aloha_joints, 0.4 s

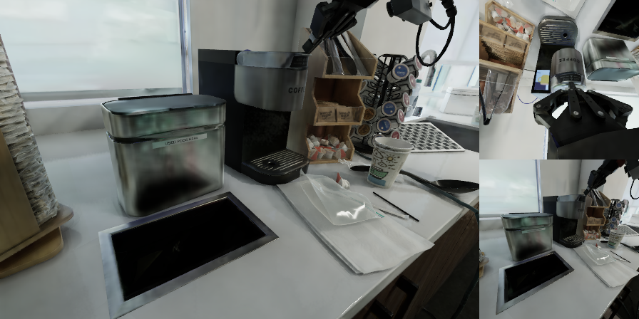R joints 2 -11 3 -130 8 164 -10, 648 50 339, 70 9 -71, -13 99 0, 0. Camera 284 482 320, 73 -53 -42, -57 -82 5
[0.037, -0.196, 0.044, -2.270, 0.137, 2.863, -0.171, 0.00]

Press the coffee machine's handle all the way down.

[0.038, -0.203, 0.042, -2.282, 0.140, 2.864, -0.174, 0.00]
